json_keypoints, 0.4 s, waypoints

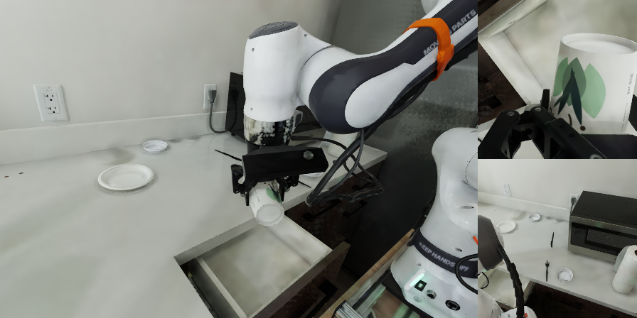R 284 325 95, 6 -22 -97, 47 86 -17, 75. Camera -14 658 396, 70 -57 -42, -59 -80 11
{"arm": {"points": [277.4, 351.5, 212.0, 261.5, 283.7, 103.3, 306.6, 365.8, 87.1]}}

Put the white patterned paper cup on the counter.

{"arm": {"points": [311.1, 418.2, 207.1, 338.9, 353.2, 99.3, 335.5, 445.9, 83.6]}}
